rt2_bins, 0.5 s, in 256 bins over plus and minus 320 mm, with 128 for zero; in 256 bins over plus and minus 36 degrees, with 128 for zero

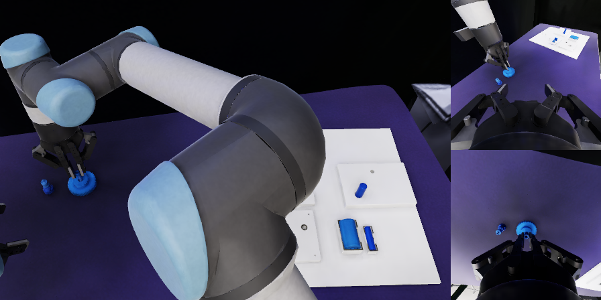R 560 280 56, -18 -2 -98, 17 -99 -1, 11. L 397 363 138, 39 -66 -64, -86 -51 0, 85. Camera 7 61 803, 58 -11 -81, -19 -98 0

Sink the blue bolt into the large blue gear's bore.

0 127 128 127 132 111 128 251 128 128 128 128 128 128 1
